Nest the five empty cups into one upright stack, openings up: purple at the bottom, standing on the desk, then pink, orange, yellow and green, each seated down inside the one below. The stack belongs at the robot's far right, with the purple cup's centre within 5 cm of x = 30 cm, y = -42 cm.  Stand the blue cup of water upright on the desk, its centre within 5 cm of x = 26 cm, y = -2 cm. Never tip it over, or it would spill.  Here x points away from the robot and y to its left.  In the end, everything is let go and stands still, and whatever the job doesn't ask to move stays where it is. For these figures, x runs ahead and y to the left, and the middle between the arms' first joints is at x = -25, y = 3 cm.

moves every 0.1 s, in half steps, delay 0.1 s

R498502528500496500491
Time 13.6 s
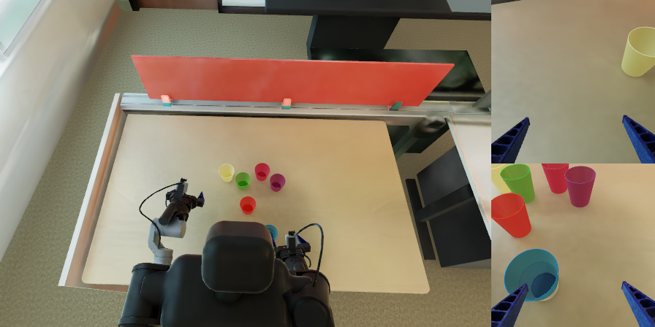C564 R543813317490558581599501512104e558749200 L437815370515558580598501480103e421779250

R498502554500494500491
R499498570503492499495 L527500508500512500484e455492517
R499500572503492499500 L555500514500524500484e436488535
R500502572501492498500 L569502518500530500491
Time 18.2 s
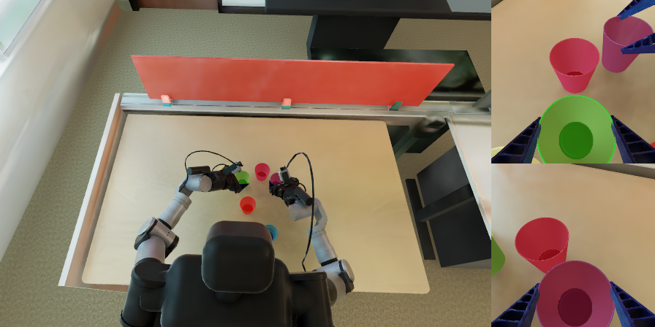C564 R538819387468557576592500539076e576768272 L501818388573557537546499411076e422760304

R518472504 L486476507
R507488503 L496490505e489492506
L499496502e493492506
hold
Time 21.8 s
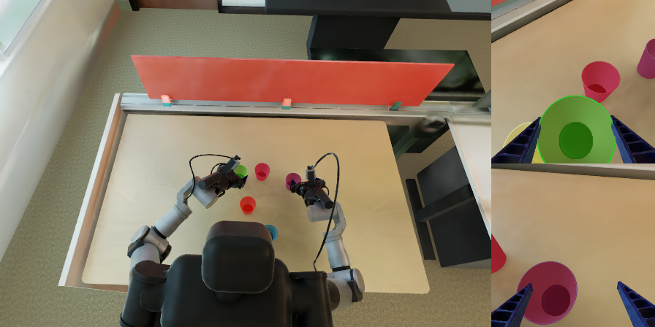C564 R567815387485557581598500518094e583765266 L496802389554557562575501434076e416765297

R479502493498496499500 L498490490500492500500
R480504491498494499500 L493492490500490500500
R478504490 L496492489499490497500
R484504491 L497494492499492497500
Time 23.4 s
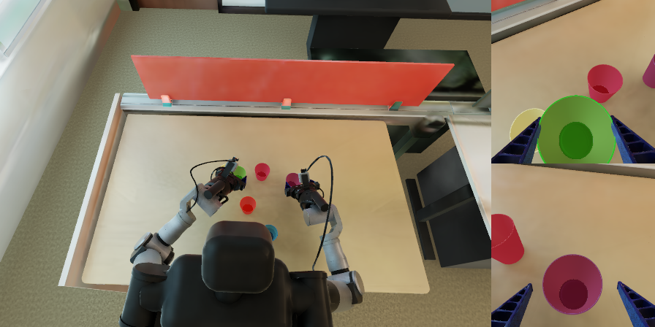C564 R560816384481557580597500524094e582766264 L494798385545557569584500446076e417768293

hold
L483500519
L467500535
L454500549
L454500549
L454506549
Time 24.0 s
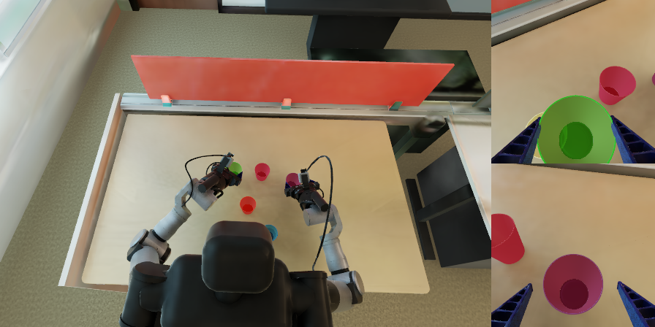C564 R560816383481557580597500524094e582766264 L488798392546557568584499445076e415766295

L456514548
R495516511 L470534533
R489534524 L480550520
R488540527 L493562506
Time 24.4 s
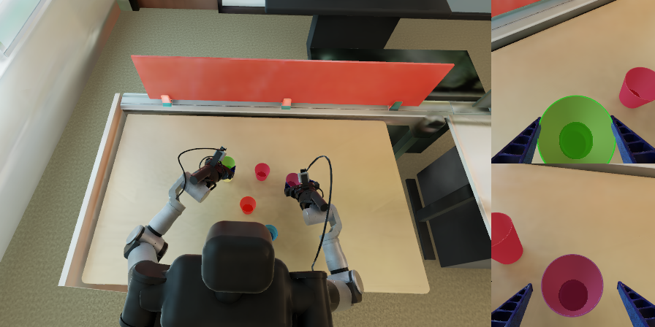C564 R560818385481557580597500524094e582766265 L481802400545556569584500446076e413763298

R491534525 L496568498
R495520515500500500475 L499562497
R497510507500500500475 L499554497
R498504504500500500486 L499532497499500502519
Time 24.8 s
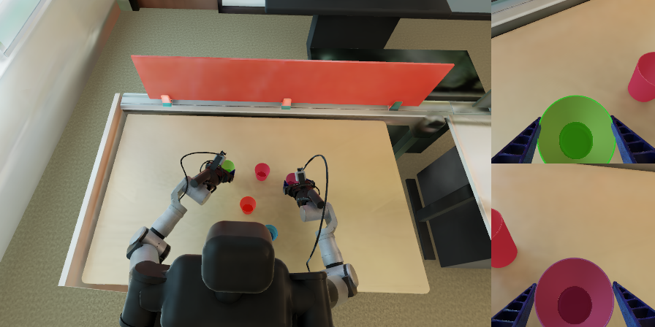C564 R559824389481557580597499524080e579767269 L480814400545556569584500446076e415765297

R497502503500500500494 L499516497499500502519
R500486500499500502494 L501514498500500500512
R500472500499500502494 L499522497
R505466502500502500504 L497524497
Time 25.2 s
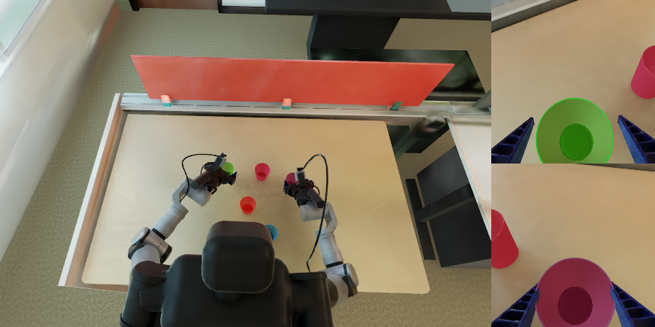C564 R558823389480557580597500524076e579767270 L480818400545557569584500446094e416765296

R505480502 L500516496
R508484501 L502514496
R511486500 L501514498
R512484503 L499514497
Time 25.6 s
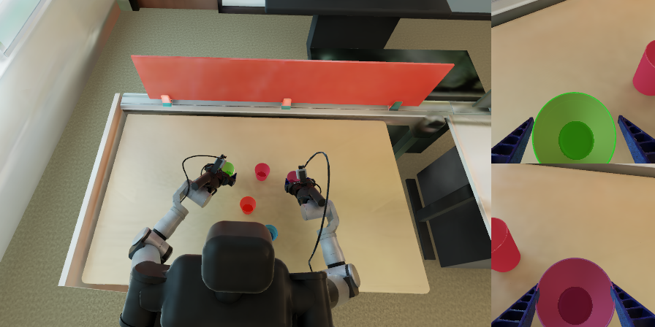C564 R559818389481557580597500524076e580766269 L480821400545557569584500446094e417766296

R510486502 L501510498
R508486501 L501510498
R508486501 L501512498
R508488501 L501510498
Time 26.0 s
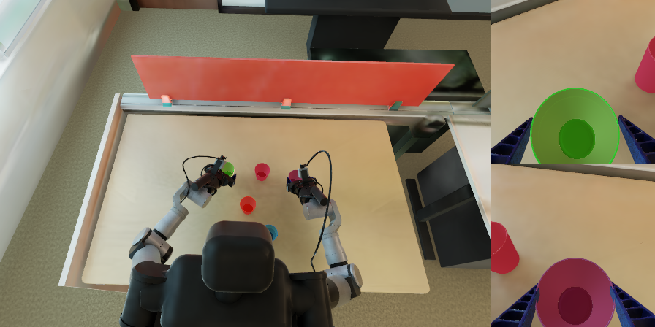C564 R560816389481557580597500524076e582765269 L480822400545557569584500446094e417766296

R508490501 L501508498
R504494502 L503504499
R504498502 L503502499
hold
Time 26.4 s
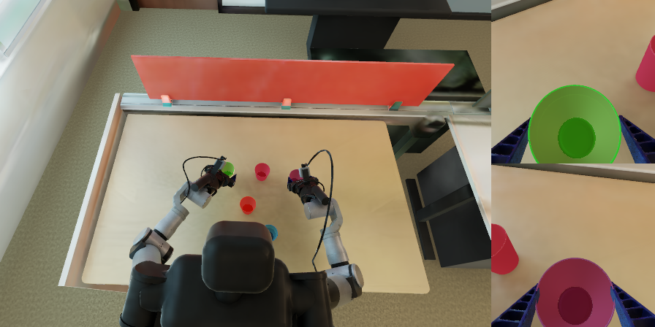C564 R561815389481557580597500524076e582765269 L480823400545557569584500446094e417766296

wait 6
R526500501500506500500
R553502504500512500500
R568504504500516500500
R568504504500516500500
R568504504501516498500
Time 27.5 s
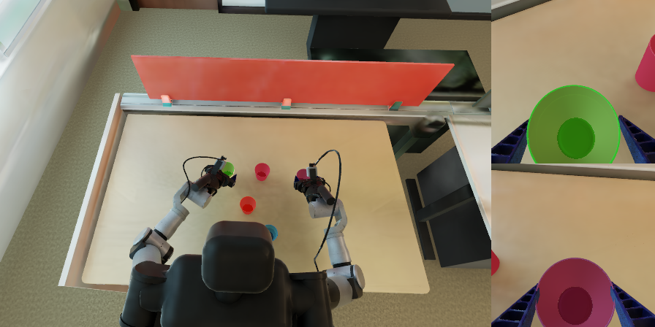C564 R572815390487557581599500515076e583764269 L480823400545557569584500446094e417766296

R570504505501516498500
R568504504500514500500
R570502505500514500500
R567502506501516498500
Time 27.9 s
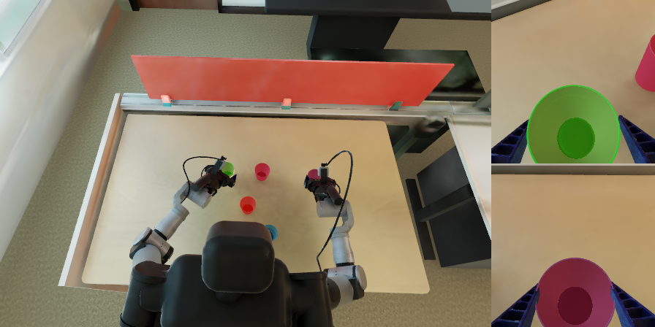C564 R586817391497558582600500504076e585763270 L480823400545557569584500446094e417766296

R565504507500516500500
R560514507502512501500
R563520506502510501500
R543530502500506500500
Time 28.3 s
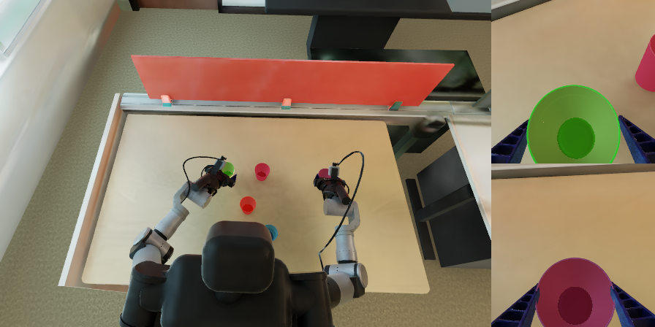C564 R599819392505557582600500494076e585762272 L480823400545557569584500446094e417766296

R521534503
R502526501498500499520
R498512499498500499520
R494486499500500500512
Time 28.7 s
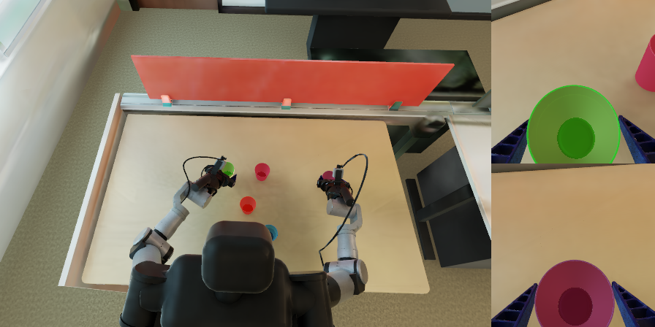C564 R604823392507557582600500492087e585761274 L480823400545557569584500446094e417766296

R495468498
R498452490
R501446478
R499468482
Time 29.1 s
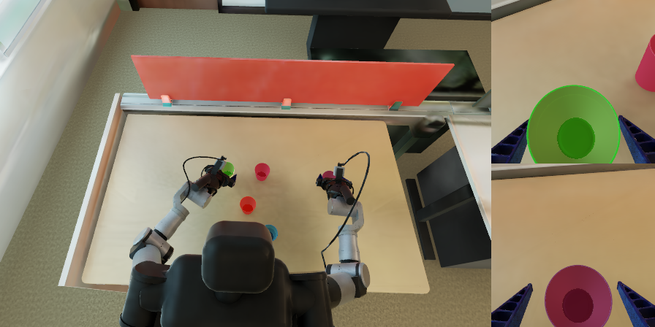C564 R603816391507558581600500491094e587761272 L480823400545557569584500446094e417766296

R498490495
hold
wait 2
R471502502500492500500
R443502505500488500500
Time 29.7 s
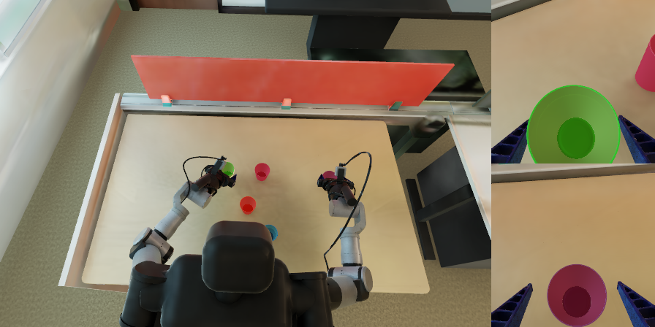C564 R603814389506557582600500493094e588760269 L480823400545557569584500446094e417766296

R428504505500486500500
R425504506500484500500
R425504506500484500500
R424504508500484500500
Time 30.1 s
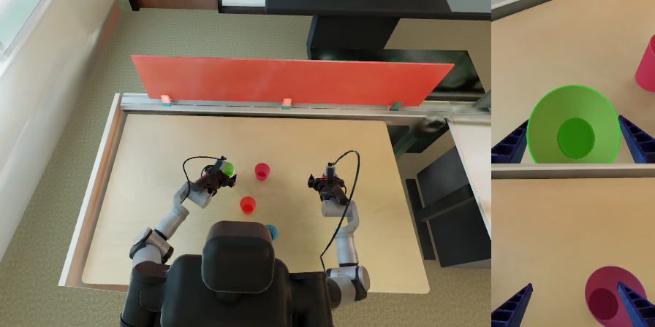C564 R589814390498557582600500502094e586762269 L480823400545557569584500446094e417766296

R424502508500484500500
R425502506500484500500
R422502507500484500500
R424502508500484500500
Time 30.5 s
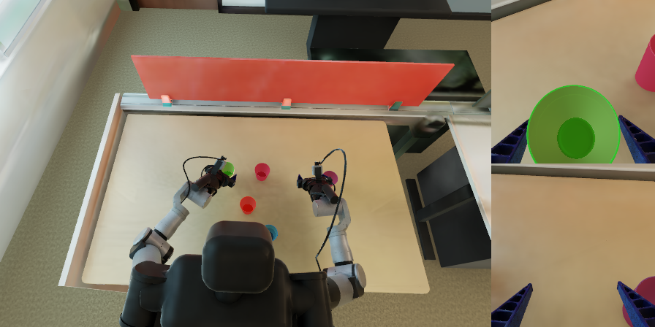C564 R575815392489557581599500513094e584763271 L480823400545557569584500446094e417766296

R424500508500484500500
R424500508500484500500
R422500507500484500500
R425502506500484500500
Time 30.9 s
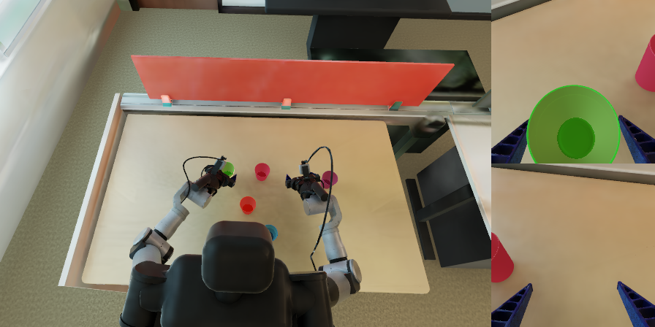C564 R560815393481558579597500524094e581765274 L480823400545557569584500446094e417766296

R425502506502484501500
R425502506500484500500
R425502506500484500500
R424502508500484500500
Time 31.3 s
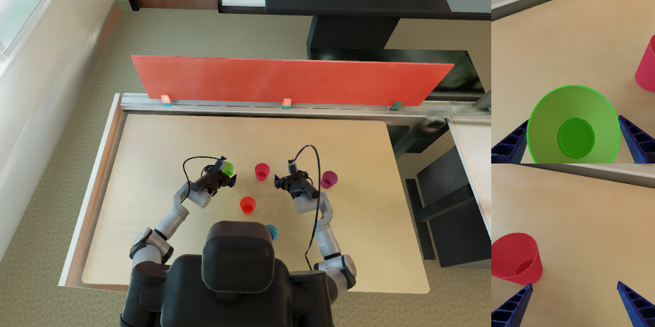C564 R545816394472557577594500534094e577765277 L480823400545557569584500446094e417766296

R430504506500486500500
R441502504500488500500
R453502503500490500500
R473502501
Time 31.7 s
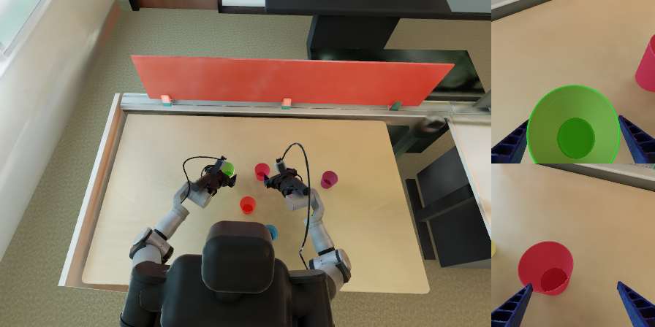C564 R533816395465557574590499543094e574766281 L480823400545557569584500446094e417766296

R476502500500496500500
R475502502500496500500
R473500501500494500500
R479502502
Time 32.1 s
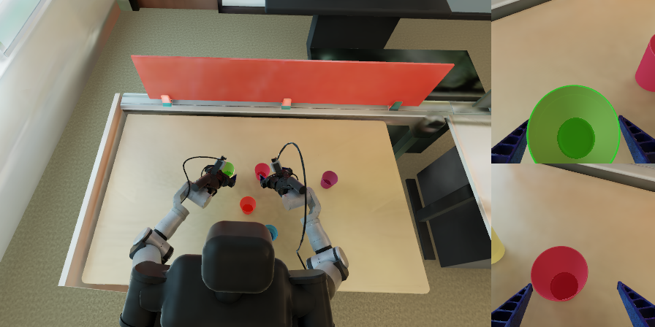C564 R528816396463557573589500545094e572766283 L480823400545557569584500446094e417766296

R482502501500496500500
R485502500
R487500501500496500500
R484500502
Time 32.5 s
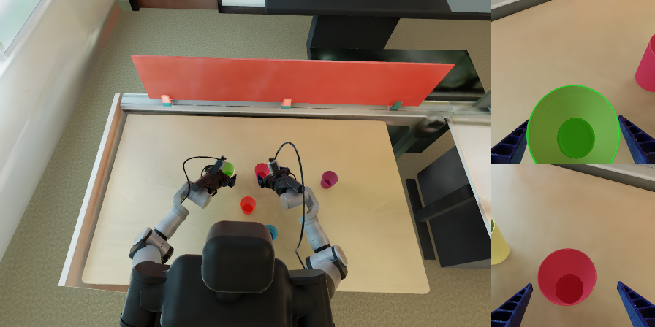C564 R525816396461557572588499547094e571766284 L480823400545557569584500446094e417766296

R484500502
R488500501
R494500499
hold
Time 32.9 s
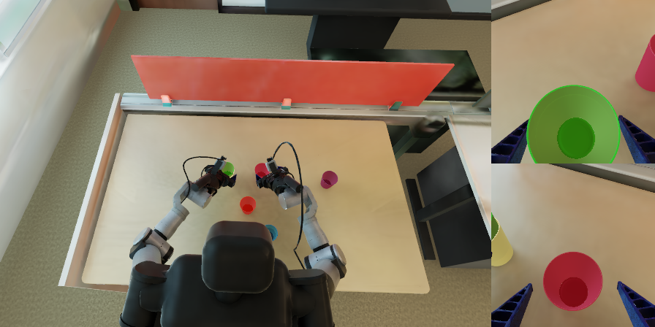C564 R523816396461557572588499548094e570766285 L480823400545557569584500446094e417766296

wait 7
R490516513
R482532525500498500500
R484536526
R491534525
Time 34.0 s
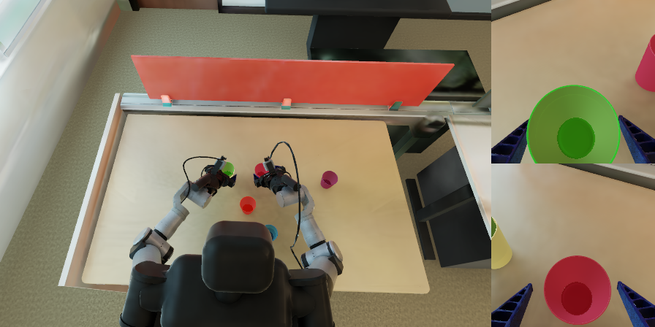C564 R520820399460557572587499549094e567766287 L480823400545557569584500446094e417766296

R495522515500500500475
R499510506500500500475
R503504503500500500486
R499502502500500500494
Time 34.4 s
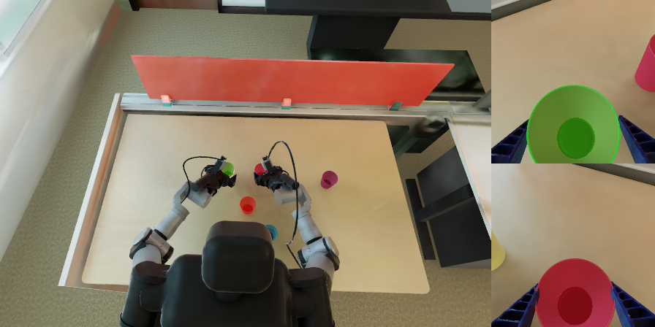C564 R519824402460557571587499549076e565765290 L480823400545557569584500446094e417766296

R512474499500504500494
R524448495500508500494
R550446496502512501504
R563462491502516501500
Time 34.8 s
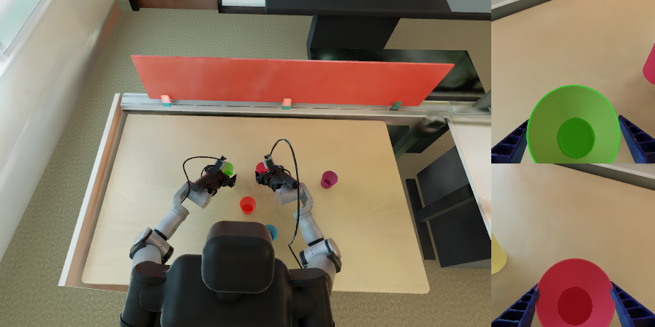C564 R522818401462558573589500546076e567765288 L480823400545557569584500446094e417766296

R574482487500520500500 L498502499500500500475
R573486489502518501500 L497502501500500500475
R576490488500518500500 L497502501500500500486
R577492489501520498500 L497502501500500500494
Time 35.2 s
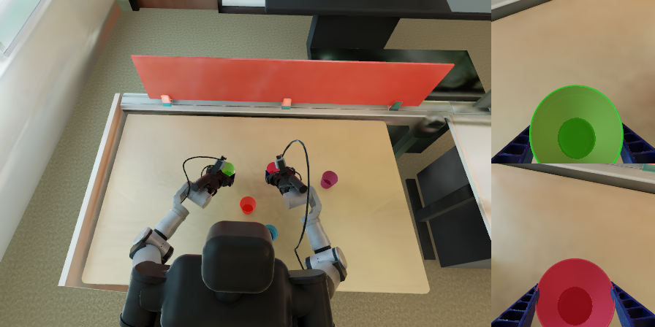C564 R536814398472557577594500534076e571767282 L480823400545557569584500446076e417766296

R576492488503518499500 L501474494500506500494
R576494486500518500500 L502446486500512500494
R578492487500520500500 L512442473502518501504
R576490488500518500500 L521456459502522501500
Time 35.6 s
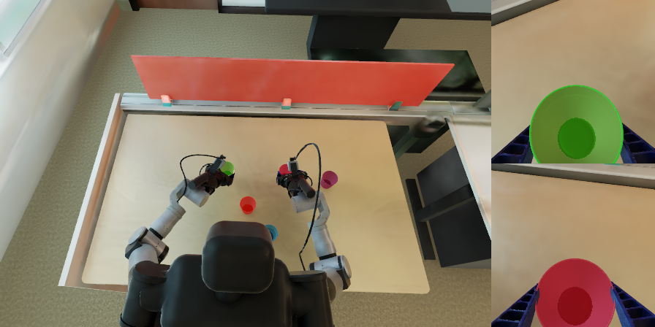C564 R551813395482557580598500521076e575767276 L480817397549557566581499441076e413764296

R576494486500518500500 L521470448500522500500
R576492488501520498500 L518482445500520500500
R575488485501520498500 L521480444500520500500
R574482487502518501500 L520476445500522500500
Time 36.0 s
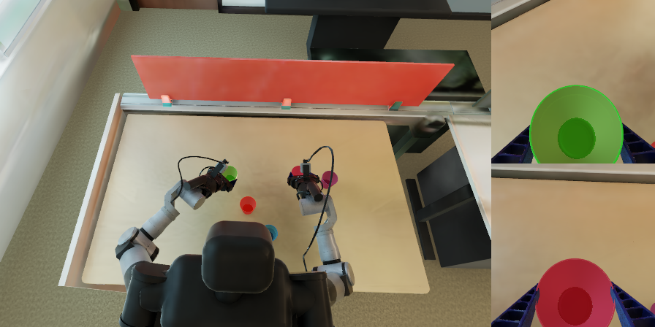C564 R566812393494557582600500508076e577768272 L485811387558557558571500429076e405761295

R571470488500518500500 L520464450501522498500
R566460490500520500500 L517458453500522500500
R559444491503514499500 L516450455502518501500
R560438489501508498500 L517444457503514499500
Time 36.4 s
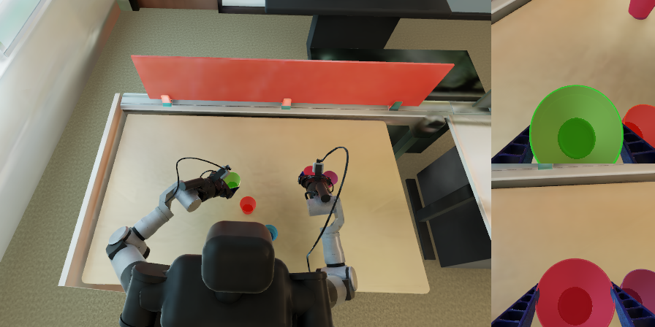C564 R579806390504558582600500495076e579767269 L489804376566558548559499419076e399758295

R539458496 L513464475501508498500
R513484499 L502488496
L499496502
L498496504
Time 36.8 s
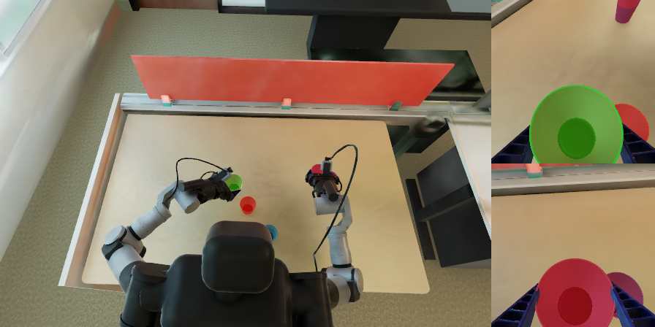C564 R585799389506557582600499493076e583765269 L491799372569557544555499416076e396756295

L498496504
L498496504
L499496502
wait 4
R524498504 L519500482
R549498509 L537498466
R565498512 L553500449
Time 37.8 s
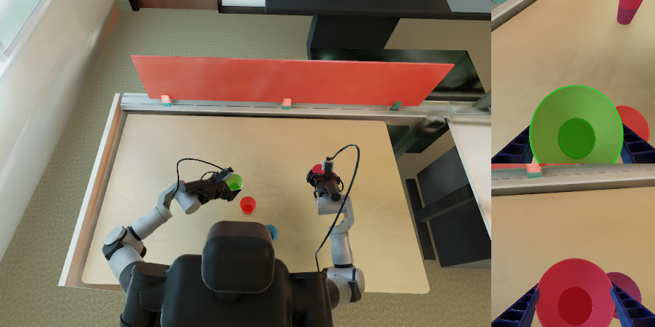C564 R587799389506558582600500493076e584764269 L492798371568557546555500417076e397757295

R562498513 L552502447
R562508513 L552508447
R559516511 L552514449
R541536507 L540534459
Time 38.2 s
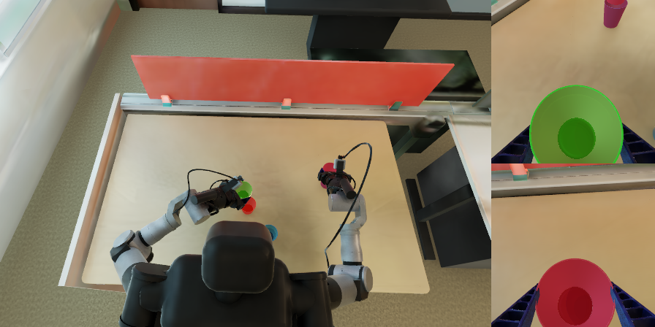C564 R600800391506557582600500493076e588760270 L503798361568557546555500417076e402762292

R522548505 L526550472
R504562502 L509566484
R498566499 L504572491
R496558500 L500568496
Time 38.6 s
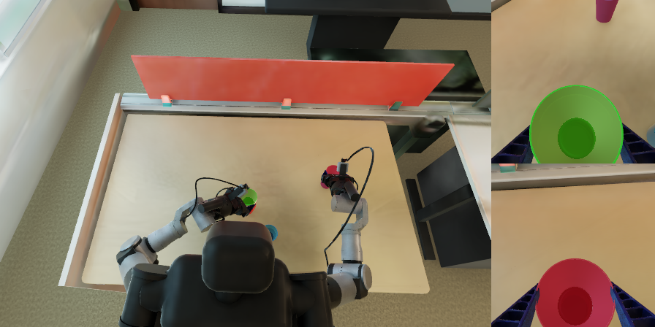C564 R605810392507557582600499492076e588760272 L507808357569556545555500416076e406767288

R496550500 L500558496
R497528503500500500519 L501536494497500501519
R497514501500500500519 L501518494497500501519
R495486502500498500513 L501478494500500500512
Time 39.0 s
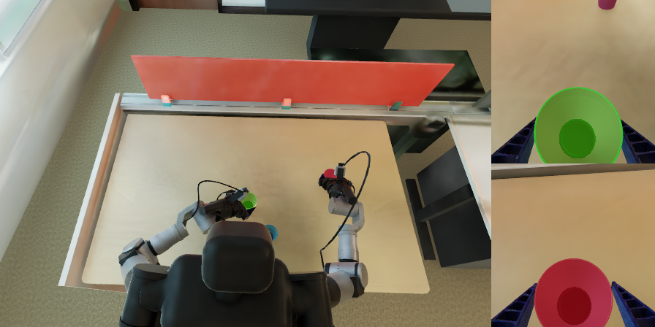C564 R605818392507557582600500492086e586761272 L507817357569557545555500417087e407768286

R495468498 L499450493
R499450488 L491428491
R501448478 L483420488
R499470487 L493450492
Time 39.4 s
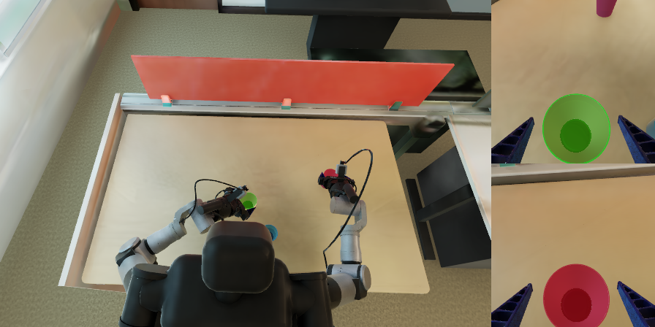C564 R604811390506558581600500493094e587760271 L505806356568558545555499417094e405767287

R499490497 L501484498e502504496
L502502496
L502502496
L502502496
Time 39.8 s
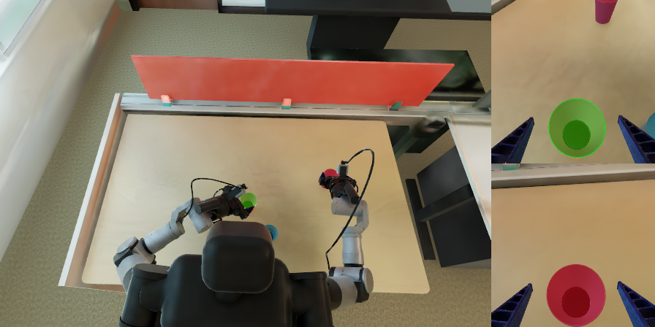C564 R604808389506557582600500493094e588760269 L505802355568557545555500417094e404766287

L502502496
L502502496
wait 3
R474498490500494500500
R447494481500488500500
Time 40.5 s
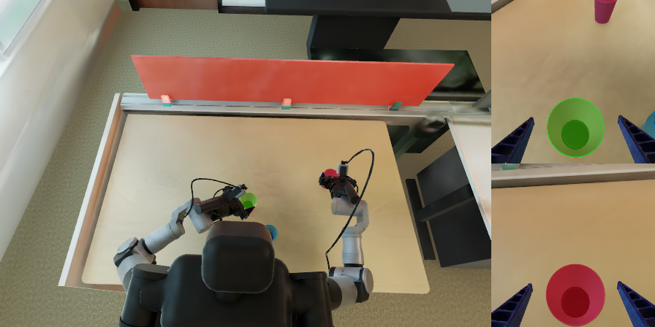C564 R603808389506557582600500493094e588760268 L505802355569557545555500417094e404766287

R434492477500484500500
R430492475500484500500
R430494475500484500500
R430496475500484500500
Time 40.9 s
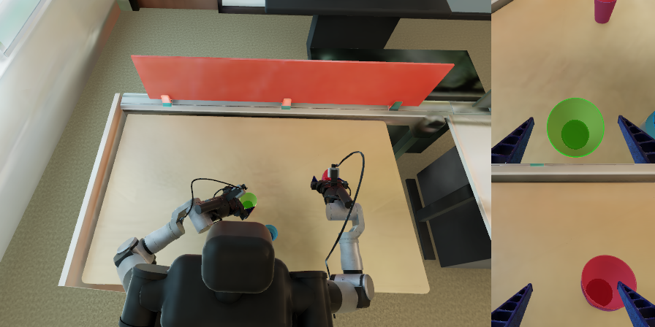C564 R590806384497557582600499504094e588761263 L505802355569557545555500417094e404766287

R430496475500484500500
R428496474500482500500
R430496475500482500500
R430498475500484500500
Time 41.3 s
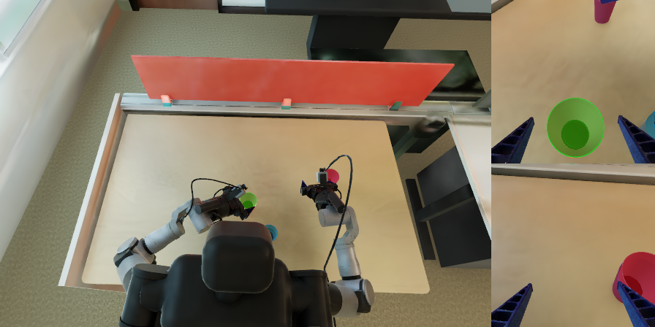C564 R576805379488557581599499515094e588762258 L505802355569557545555500417094e404766287

R430498475500484500500
R428498474500484500500
R430498475500484500500
R430498475500482500500
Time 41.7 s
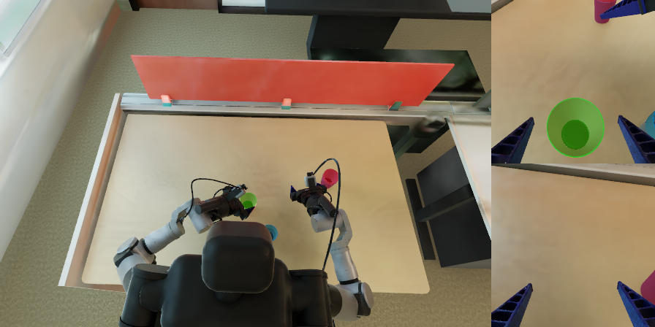C564 R562805374479557579597499526094e587763255 L505802355569557545555500417094e404766287

R431498473500482500500
R431498473500484500500
R431500473500484500500 L474500499500492500500
R428500474499484502500 L448500499500486500500
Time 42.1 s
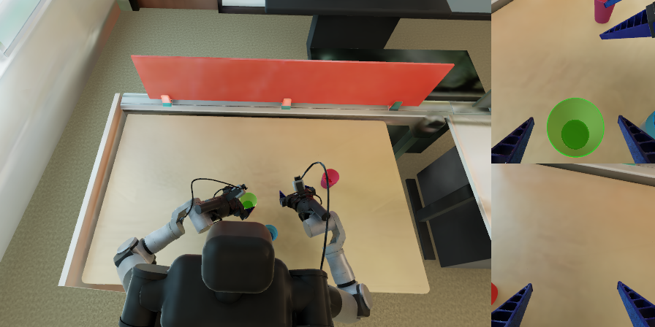C564 R548804369470557576593499537094e586764254 L504802355568557546556500417094e403767286

R430500475500484500500 L433502498500482500500
R430498475500482500500 L431500498500480500500
R428498474500482500500 L432500496500480500500
R428498474502484501500 L434500496500480500500
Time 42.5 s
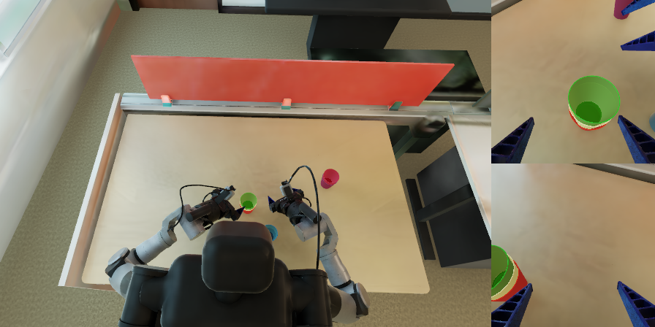C564 R534805363461558572588500548094e584765253 L491802354562557554566500425094e398767277

R428500474502484501500 L434500496500480500500
R430502475500484500500 L432500496500480500500
R458500486500490500500 L460500497500488500500
R462498487500490500500 L466500498500490500500
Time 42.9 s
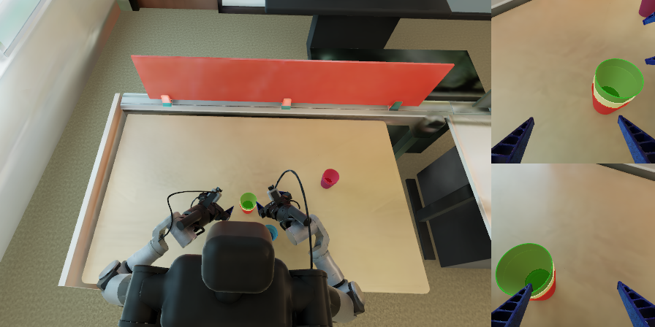C564 R521805359454558568582500557094e582767254 L479802353554557562575500434094e393767267

R458500486500488500500 L459498499500488500500
R454498486502488501500 L456500500500488500500
R473498492 L475498502500494500500
R479500493500496500500 L480500500500494500500
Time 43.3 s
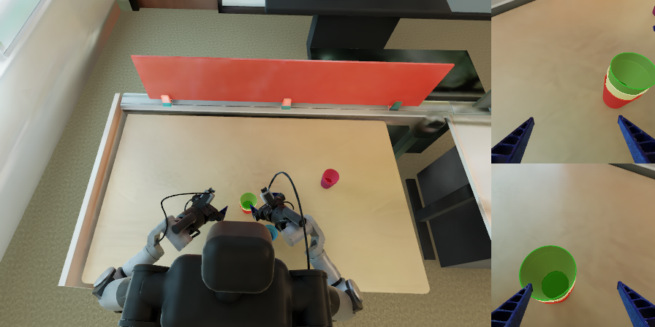C564 R514805356449557564579500562094e580768255 L472802353550557565580499440094e391766262

R477500492500494500500 L478498499500494500500e501502478
R475500493 L478500499500494500500
R480500495502496501500 L482498501500494500500
R483500494 L485500500
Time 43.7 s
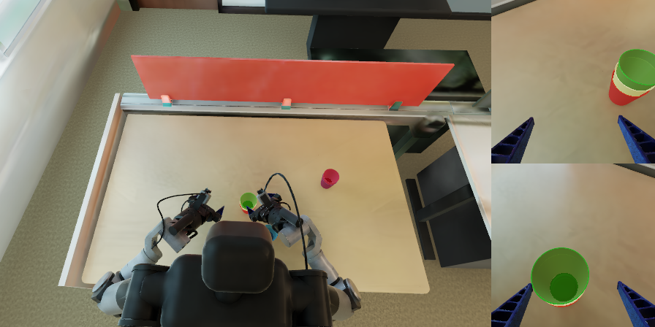C564 R510806354448557563577500564094e579769255 L468802353547557567582499443094e391766258

R486498496500496500500 L488498501500496500500
R485498495 L487500501
R488500497500496500500 L488498501500496500500
R486500496 L487500501500496500500
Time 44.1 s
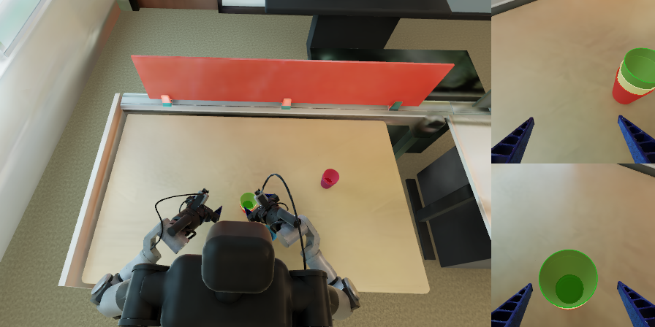C564 R507806354446558562576500566094e578769256 L465802353545558568583499445094e391766257

R492500499 L491500500
R496500500 L495500502
L497498503
hold
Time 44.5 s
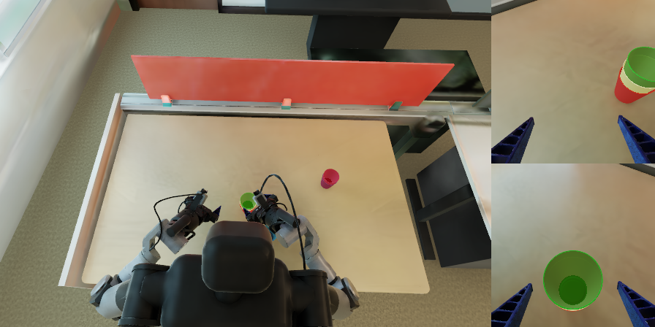C564 R506806353446557561575500566094e578770256 L464802353544558569584499446094e390765256

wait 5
R493520506
R486540511
R487554509
R489554510
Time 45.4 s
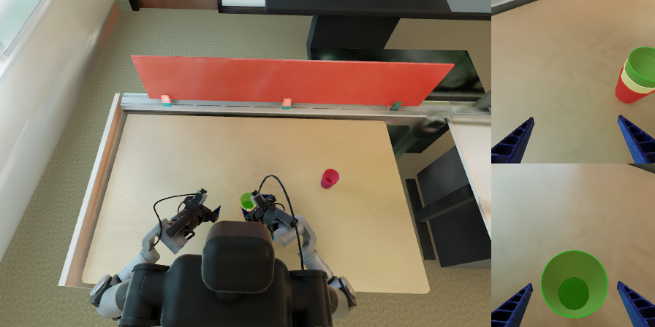C564 R504811355446557562575500566094e576771257 L464802353544557569584499446094e390765256

R491554511
R491552511
R494540508
R496530505
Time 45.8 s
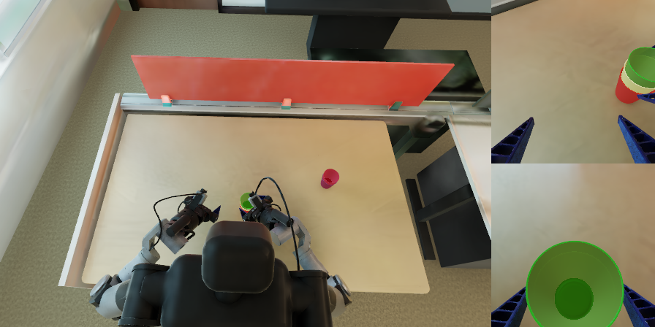C564 R502821357446557561575500566094e572772258 L464802353544557569584499446094e390765256

R498516505500498500475
R497510501500498500475
R502504501500500500486
R503502499500500500494
